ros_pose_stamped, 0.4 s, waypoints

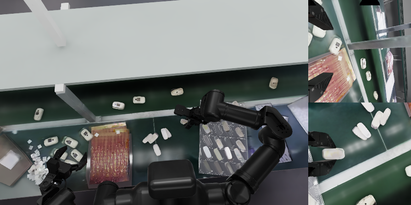R 372 -170 81, 8 15 -99, 92 -40 1, 30. L 271 448 127, 77 -30 -56, -37 -93 -3, 108. Camera 77 42 1265, 35 -2 -94, -9 -100 -1
right_pose: {position: {x: 0.3722, y: -0.1696, z: 0.0805}, orientation: {x: -0.832, y: -0.548, z: -0.072, w: 0.041}}
right_gripper: {position: 0.0304}
left_pose: {position: {x: 0.2714, y: 0.4477, z: 0.1265}, orientation: {x: 0.865, y: -0.174, z: 0.463, w: 0.079}}
left_gripper: {position: 0.1078}

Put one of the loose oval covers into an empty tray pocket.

right_pose: {position: {x: 0.3964, y: -0.2279, z: 0.0665}, orientation: {x: -0.935, y: -0.349, z: -0.056, w: 0.036}}
right_gripper: {position: 0.0198}
